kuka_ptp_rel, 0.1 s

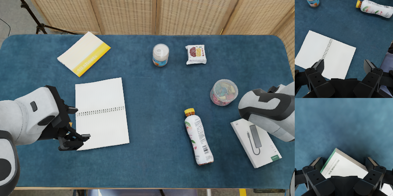R joints -6 27 -13 -132 14 157 -43, 487 -437 9, 0 -1 -100, -53 -85 1, 85. L joints -3 -42 3 -165 -28 136 28, 363 190 268, 25 -36 -90, -82 -57 0, 80. Camera 234 -14 824, 37 3 -93, 7 -100 -1

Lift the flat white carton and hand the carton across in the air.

R: PTP_REL {A1 -0.30, A2 -1.06, A3 -0.02, A4 -1.96, A5 0.01, A6 0.95, A7 -0.47}
L: PTP_REL {A1 -1.07, A2 0.45, A3 0.62, A4 -0.51, A5 -2.44, A6 1.58, A7 -0.44}
L: GRIP(73.8)
